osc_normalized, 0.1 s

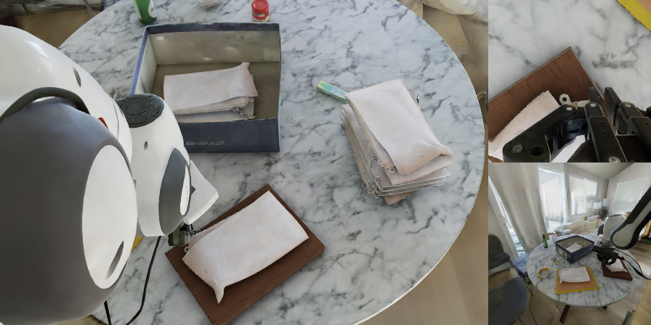R 380 6 53, -1 0 -100, 100 8 -1, 14. Camera -10 -192 869, 55 10 -83, 5 -99 -9

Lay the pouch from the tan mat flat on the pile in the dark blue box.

[0.002, 0.005, 0.031, 0.000, 0.000, 0.000, 0.67]
